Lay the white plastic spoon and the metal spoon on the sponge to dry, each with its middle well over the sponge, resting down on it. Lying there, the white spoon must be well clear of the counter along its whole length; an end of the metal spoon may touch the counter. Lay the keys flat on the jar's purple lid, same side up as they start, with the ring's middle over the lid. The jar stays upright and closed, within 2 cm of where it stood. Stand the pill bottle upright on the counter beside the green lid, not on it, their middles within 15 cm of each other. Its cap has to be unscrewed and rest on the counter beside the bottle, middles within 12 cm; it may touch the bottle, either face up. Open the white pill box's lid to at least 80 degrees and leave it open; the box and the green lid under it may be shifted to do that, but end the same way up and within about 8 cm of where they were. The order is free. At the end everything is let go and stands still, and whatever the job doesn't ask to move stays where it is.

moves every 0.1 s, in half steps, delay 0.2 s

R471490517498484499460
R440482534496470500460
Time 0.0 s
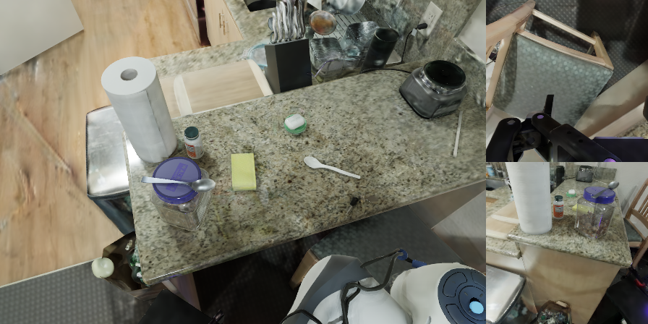C557 R572673274514598514413505550087e470584192

R412472549496456500460
R394464555496450500460
R388460554497448498466
R387460551498446499476
R388462549497446501486
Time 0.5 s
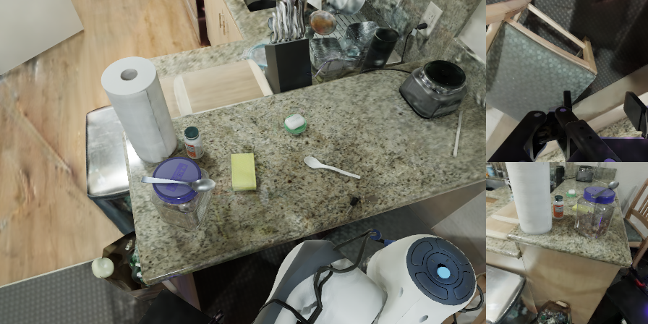C557 R560669283511599513404507528047e471585189

R388464549497446501495
R390464550497446501500
R392462551495446501500
R393460552495446501500
R397456554495446501500
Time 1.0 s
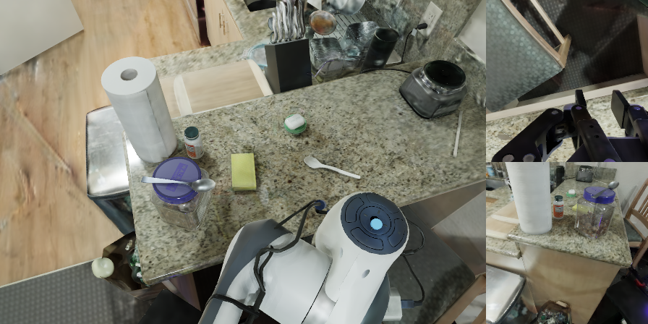C557 R540664293508599513400509495032e472587183

R399456556495446501500
R400456554495446501500
R400456557493448500500
R401458559492448502500
R400460561492446502500
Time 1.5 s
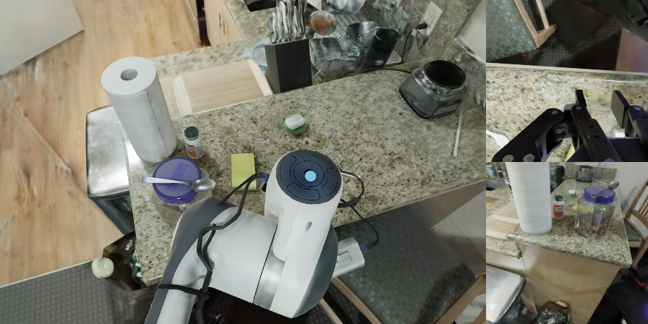C557 R520658303505599512408509463032e477587182

R402460562490446501500
R402462565490446501500
R402462565490446501500
R400462565489448503500
R400464565489448503500
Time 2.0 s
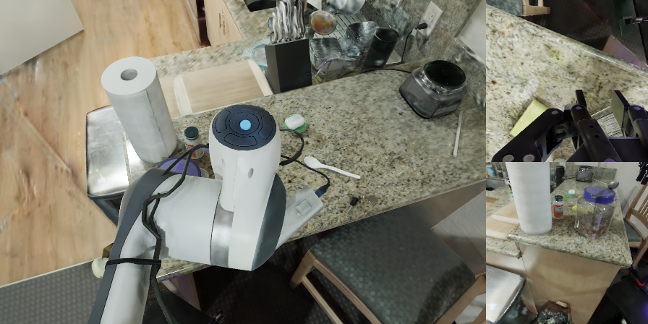C557 R501653313503599510425509434032e482584188

R399466567489446503500
R400468568490446501500
R398470569490446501500
R398472569488446500500
R405476564490452501500
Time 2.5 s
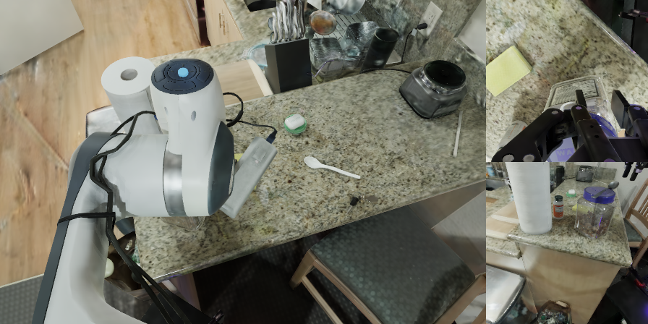C557 R482648324501600506451506413032e485580200

R414478560490456501500
R428482553492464502500
R441482544492468502500
R454482533493476503500
R464482525493480503500
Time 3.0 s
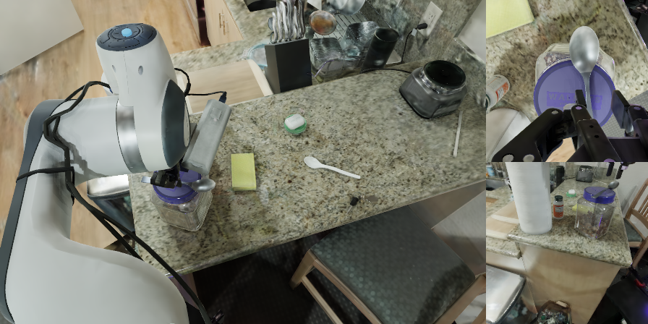C557 R467647334502600503475503403032e484578212

R476484516495488504500
R484486511496492502500
R490486505496494502500
R491486504
R492486502
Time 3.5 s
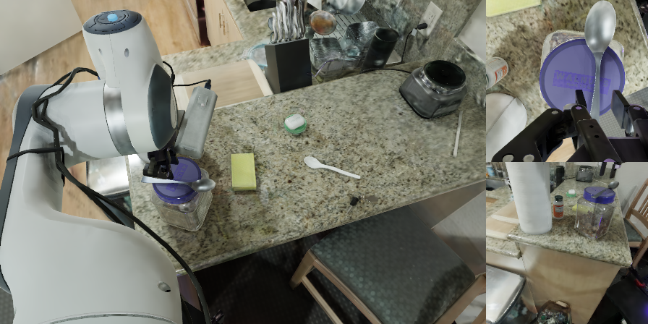C557 R464646336501600501482501402032e483577217

R491488504
R492490502
R493494503
R496498502
hold
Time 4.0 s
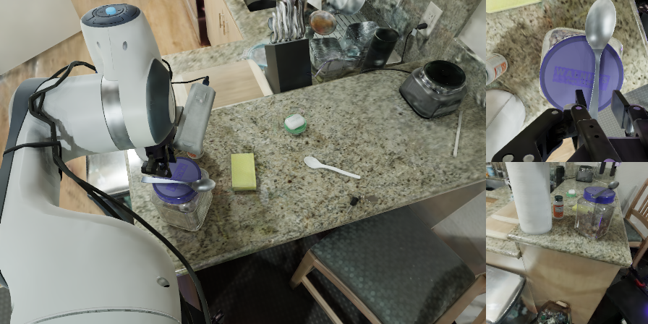C557 R463645337501600500484500401032e483577218

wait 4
R502504497
R506510494
R506514494
R507518492
R508524491
R510524492
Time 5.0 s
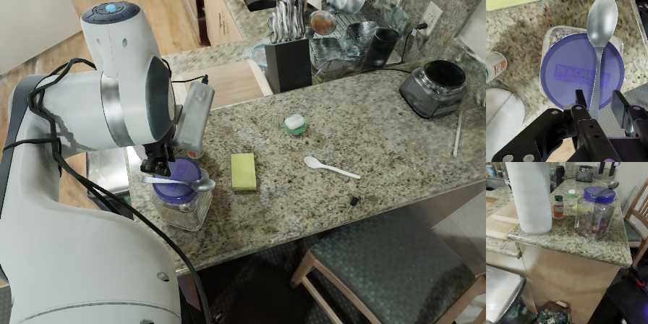C557 R463645337500600499484499401032e483577219

R512526491
R511526493
R513524494
R514526497506500501500
R514526497506500501500
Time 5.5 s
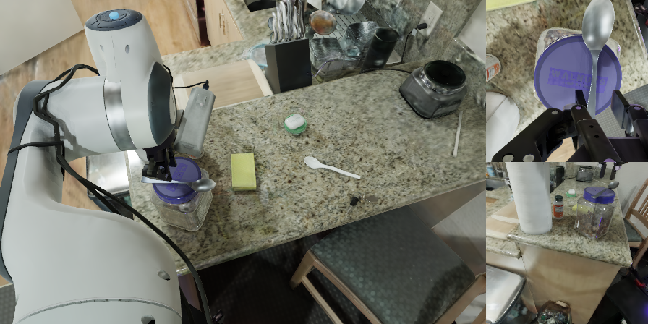C557 R463648335501600497484497401032e483577219

R514524497506500501500
R515524495506500501500
R515524495508500502500
R514524497508500502500
R512524496508502502500
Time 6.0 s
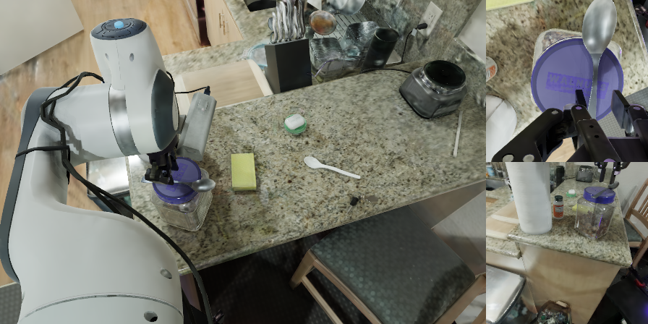C557 R464651335501600496485497401032e483577219

R512524496506502501500
R510522495506502501500
R510524495508502502500
R509524496508502502500
R509520496508502502500
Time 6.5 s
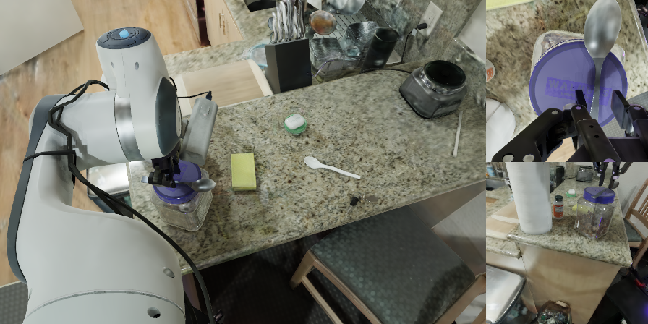C557 R464654335501600497485497401032e483577219

R510520495506500501500
R509520496506500501500
R509522496506500501500
R511524497509502501500
R510526499509502501500
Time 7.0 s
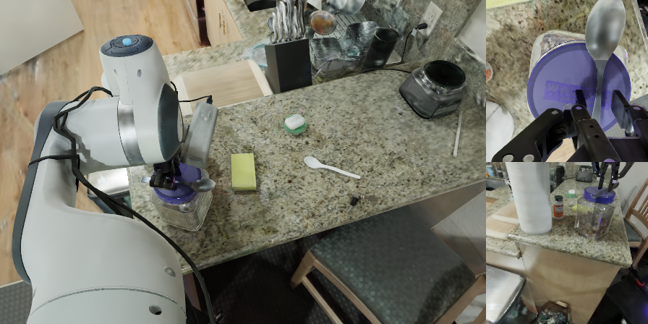C557 R464657335501600496485497401032e483577219

R509526496506502501500
R500500500500500500500
hold
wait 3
R499500497503500499468
R500498496506500501468
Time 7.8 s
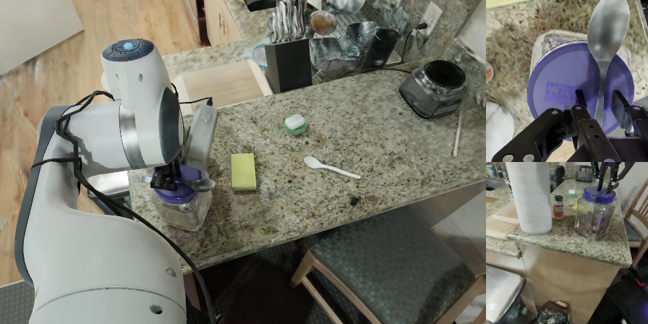C557 R464658335501600497485497401032e483577219

R500498496506500501470
R500500496506500501480
R500500496506500501490
R500500496506500501493
R502472497504506500493
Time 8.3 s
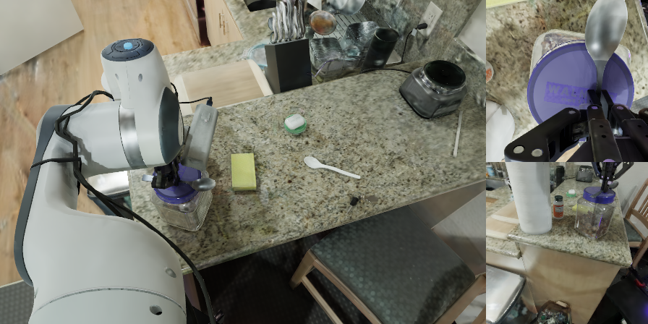C557 R464658335500600498485498401007e483577218

R504444498504514500493
R520434517503530499493
R539432533500544500493
R557454553498552499493
R567476566496554500493
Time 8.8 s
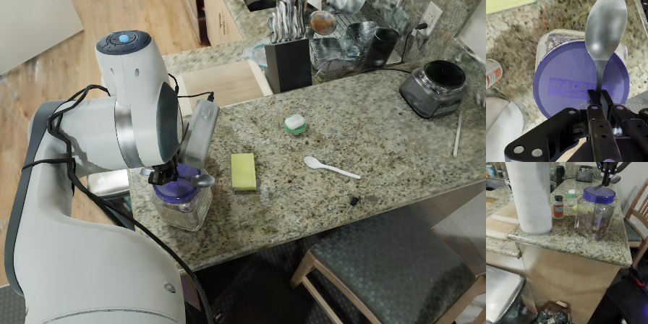C557 R466649337500600502473502404007e483577218

R554494561493542500493
R554514565491542499493
R555526568491546499493
R545524557491538499493
R547534561494542499493
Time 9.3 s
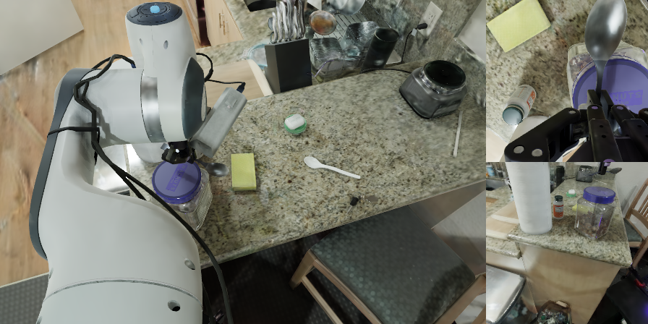C557 R476648345499600502450502413007e483578224

R549542565497546498493
R540536557498538499493
R545544560498540499493
R549552562498544499493
R540544554498538499493
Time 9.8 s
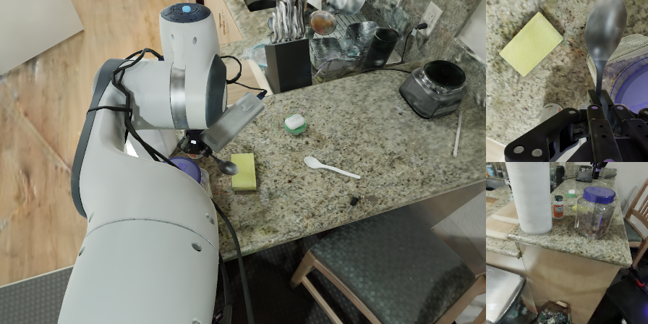C557 R483655353499600501432500427007e484579233

R543552556498542499493
R544558559498546499493
R536548552498538499493
R538558553498540499493
R540564554498544499493
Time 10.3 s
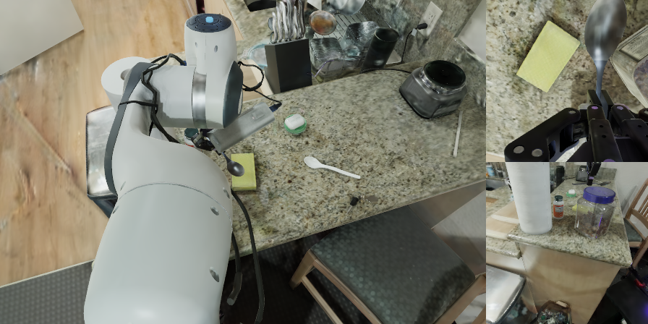C557 R491665361500600500415500447007e485580242

R534554548498538499494
R535564547498542499494
R535572547498546499493
R527558540498538499493
R523562535498542499493
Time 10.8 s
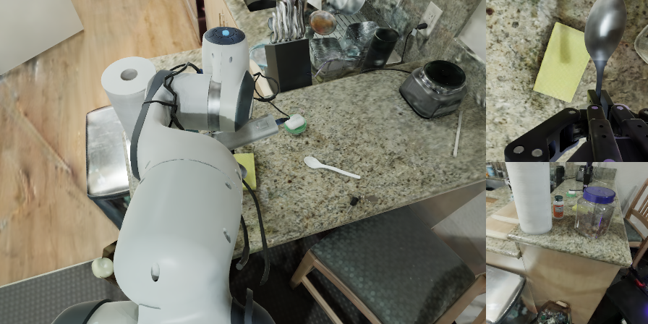C557 R495674367500600500406500466007e486583249

R521562531500548500493
R515566525500542500494
R512566519498532499493
R510564511498524499494
R508552507498518499494
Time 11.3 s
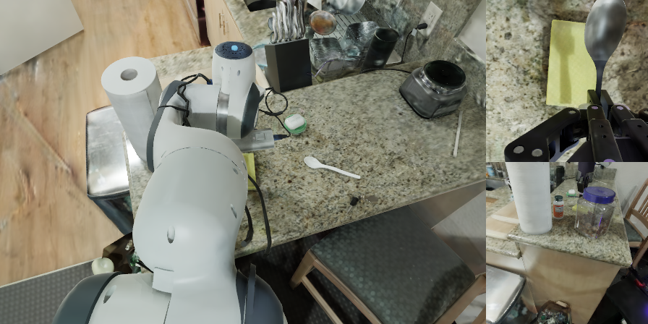C557 R498685371500600500401500489007e486585255

R507544504498512499493
R508538502498508499493
R506534501500506500493
R506532501500506500494
R506532501
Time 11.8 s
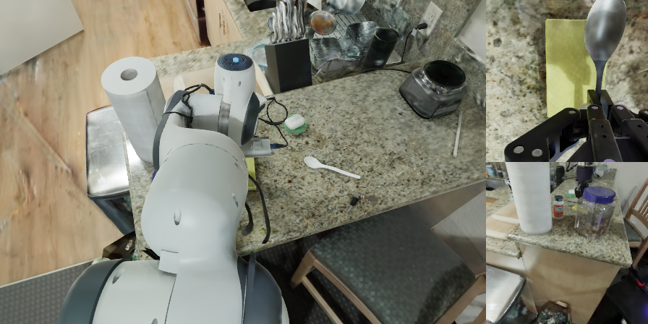C557 R498692371499600500400499494007e486587258

R508532502
R508532502
R508526502
R507522500
R507516500
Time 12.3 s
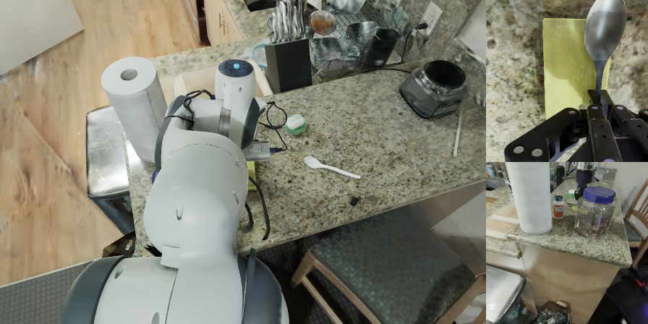C557 R498695371499600500400499495007e486587259

R507514500
R507512500
R507512500
R506512501
R503510502
R501506503
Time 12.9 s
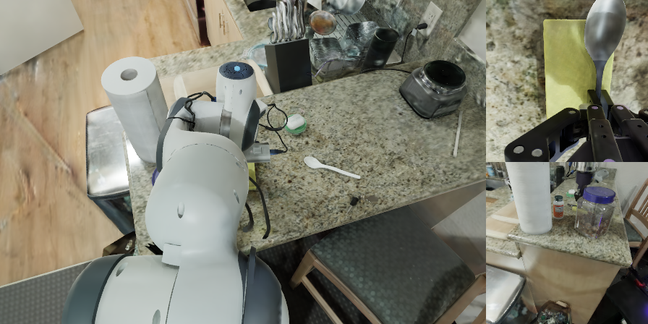C557 R499696371499600500400499496007e486588259

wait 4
R504498500
R508496498
R508496498
R508496498
R505496499
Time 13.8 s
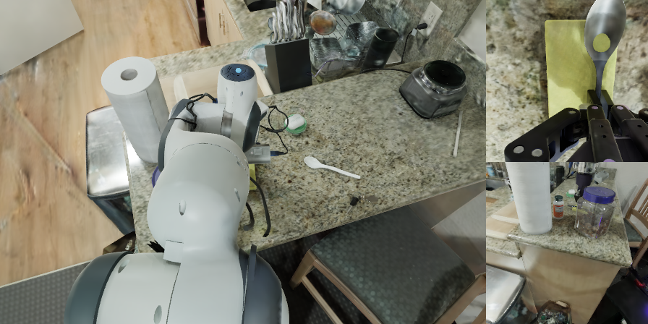C557 R500697371499600500400499497007e487588260

R503496499
R501496498
R501496498
hold
hold
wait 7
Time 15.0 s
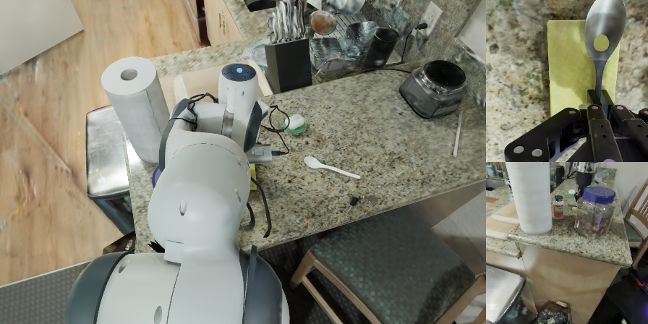C557 R500697371500600500400500497007e487588260

hold
hold
R501500498498500499540
R501500498498500499540
R501472498498500499540
R503444499498500499540
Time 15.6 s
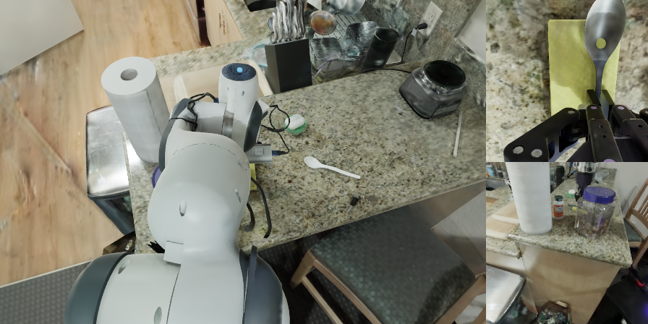C557 R500697371500600500400500497017e487588259

R521430515503492499540
R540428531504482500540
R568448550506476501532
R583468567506472501523
R593490582505470503514
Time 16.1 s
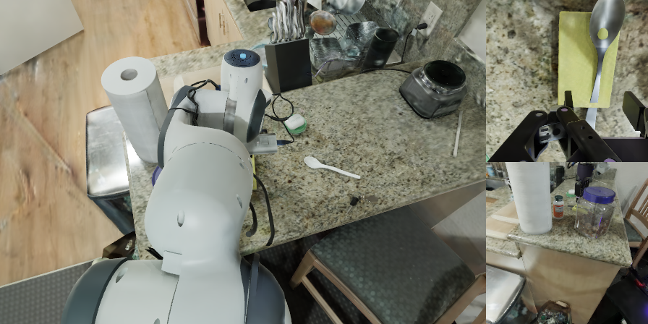C557 R504686374500600503401500490063e488588259

R595508595504470505505
R594518604506470506500
R593522610506470506500
R591520611506468506500
R590516613505468508500
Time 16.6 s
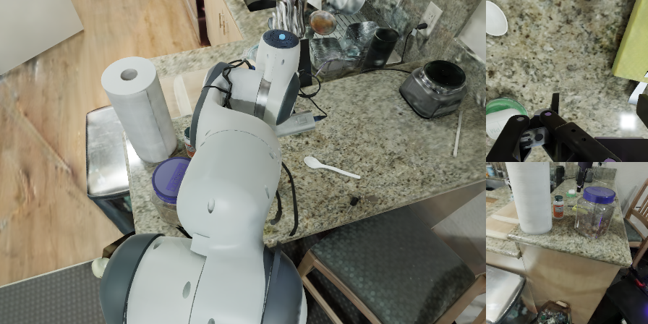C557 R523682387499600509404501471077e494594267

R582514608506470509500
R573514603506474509500
R560516590506478509500
R550516579505482508500
R535514566505486508500
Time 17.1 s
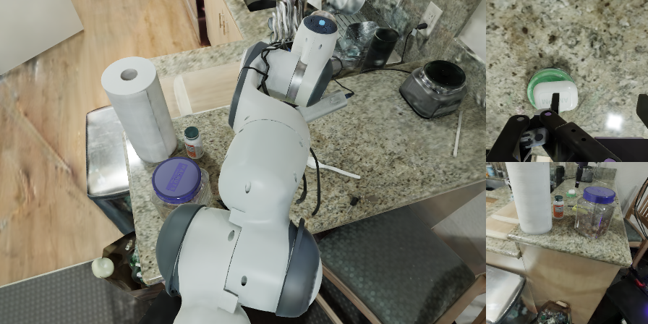C557 R540683401496599511411501454077e502607280

R525512555505490508500
R512512542503494507500
R503512530503496507500
R497510524503498507500
R496510519503500507500
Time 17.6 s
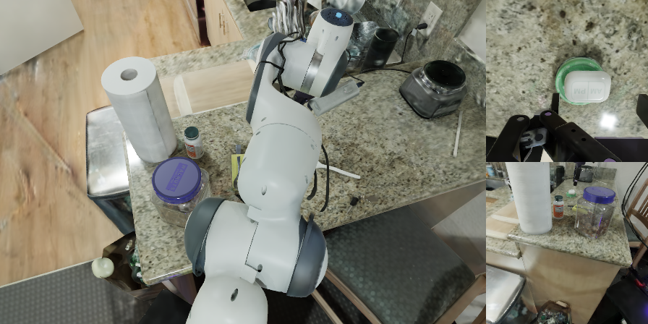C557 R546683408495599512414502448077e507618286

R496510514503500507500
R495510511501500505500
R498510508
R500508507
R500504504
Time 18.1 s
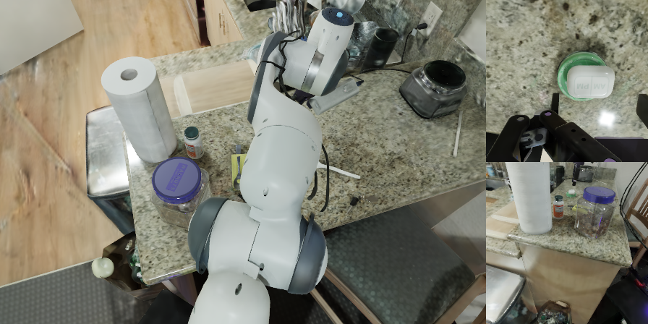C557 R545684409493599513415500448077e508621288

hold
hold
R498496499
hold
hold
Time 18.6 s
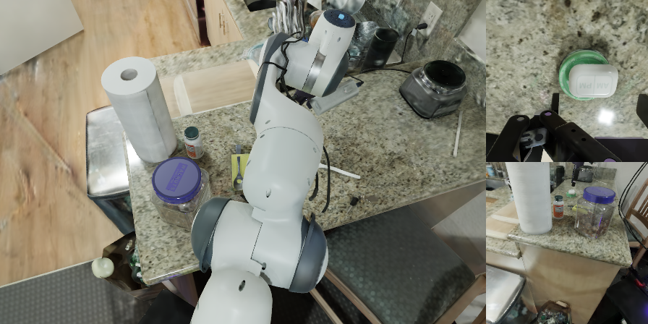C557 R545685410492599513415500448077e509623289

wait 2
R498516499
R498530499498498499500
R497540501
R497538501
R498536503
R500528504
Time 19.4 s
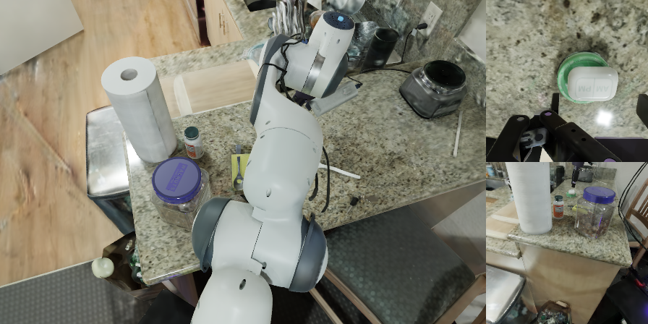C557 R545688410491599511415499447077e509624289

R500526504
R500524504502500497500
R500524504
R501524505
R501520505
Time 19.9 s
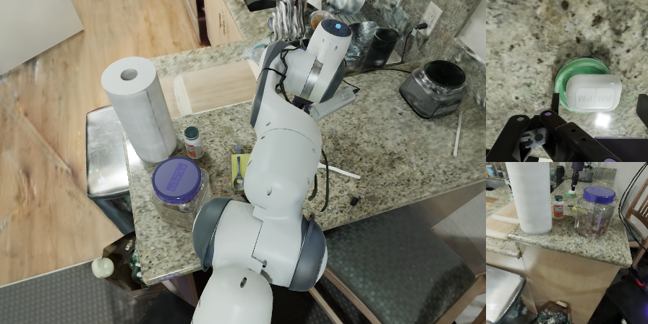C557 R545692410491599511415498447077e509625289

R501514505
R502510504
R502506504
R502506504
R502506504
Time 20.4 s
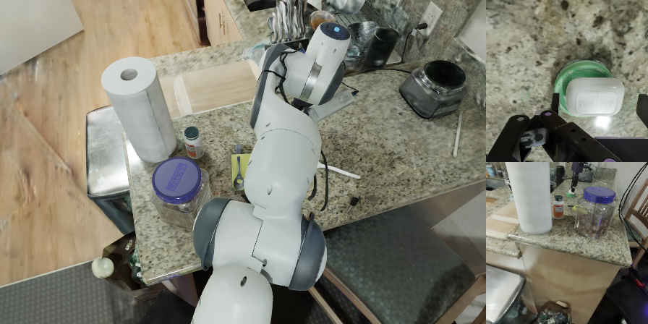C557 R545694410491599511415498447077e509625290

R500506500
hold
R500498496
R501492494
R501492494
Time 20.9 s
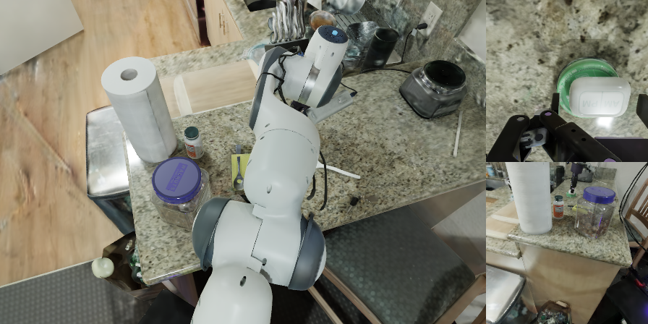C557 R544696411492599512415500447077e509624290

R503494495
R503498495
R504502498
R503504499
hold
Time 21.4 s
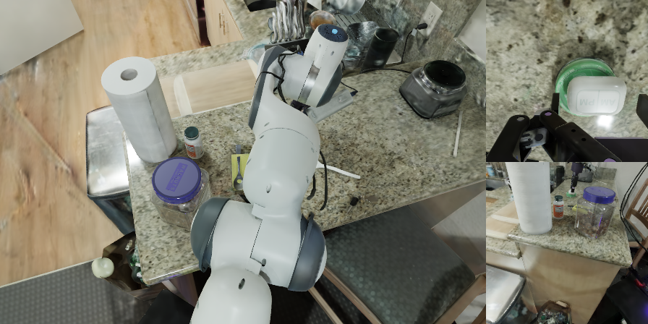C557 R544694410492599512415500447077e508623289

hold
hold
hold
R501500503500500500460
R501500503500500500460
R501500503500500500460
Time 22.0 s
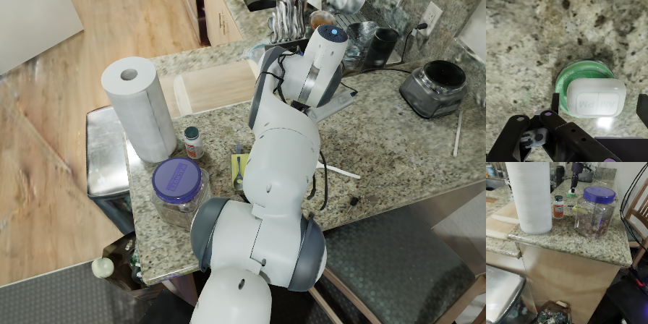C557 R545695410492599512415500447075e508623289

R501500503500500500460
R501500503500500500460
R501500503500500500460
R501492503514500508460
R502484501526500516490
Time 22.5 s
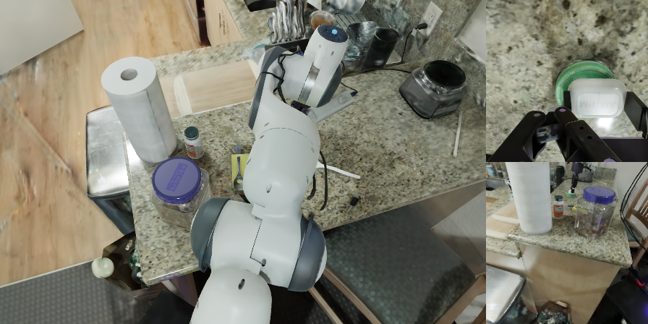C557 R545695410492599512415500447057e509622288

R499482497537500524490
R494480482541500532490
R489480472544498536490
R482480468545498534490
R477480468543498533490
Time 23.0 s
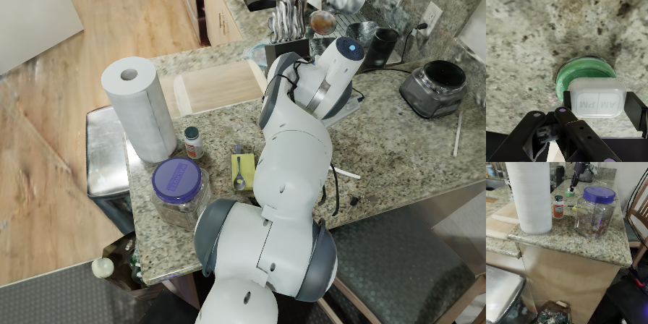C557 R548693414482593533415502447057e512617283

R475480468544500531490
R474482470544500531490
R477482472545500530490
R482484472543500529490
R483486474544500527490
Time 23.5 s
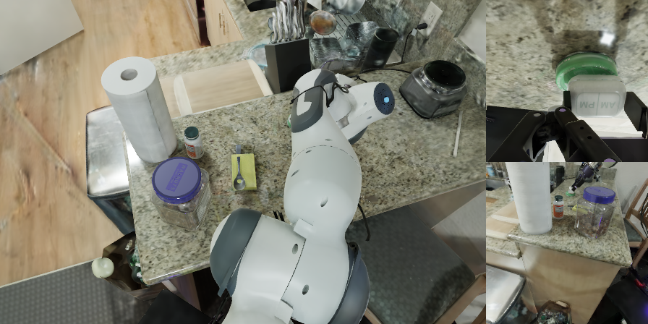C557 R548692412464574557415500447057e519609274

R485488479531500519490
R483488485519500511490
R482488491509500505490
R478488498
R478488498
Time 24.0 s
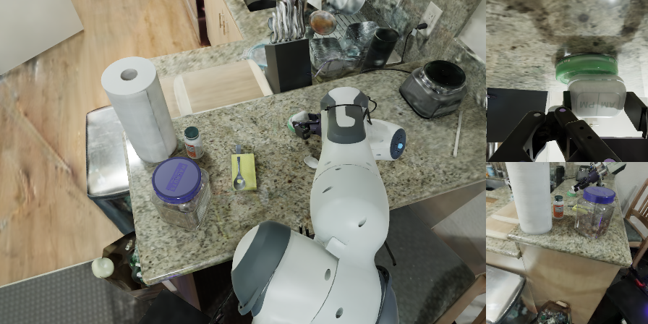C557 R549691409456558568416500446057e525608268

R482488499
R489488495
R497490493
R500492493
R500496496
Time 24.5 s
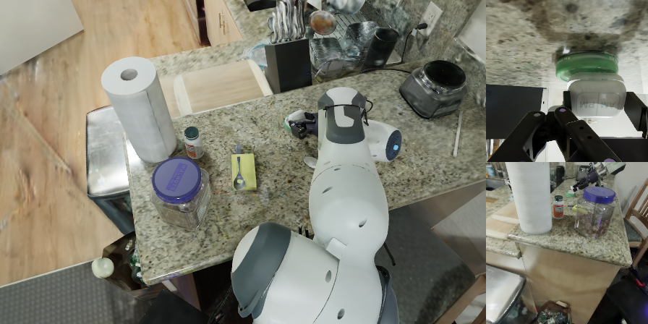C557 R546690409456557569416500446057e525607268

hold
hold
hold
hold
hold
